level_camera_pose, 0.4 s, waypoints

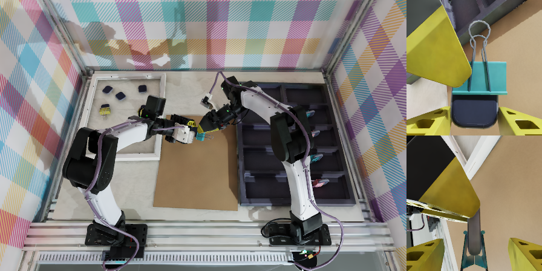R -6 848 521, -78 55 -30, 35 78 51, 52. L -47 855 522, 80 57 20, -24 59 -77, 38. Camera 960, -1 86 51, 100 1 0
R499712380422555470535578551052 L488714380580557520476559423038

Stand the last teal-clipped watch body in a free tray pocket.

R499712380422555470535578551012 L488714380580557520476559423026
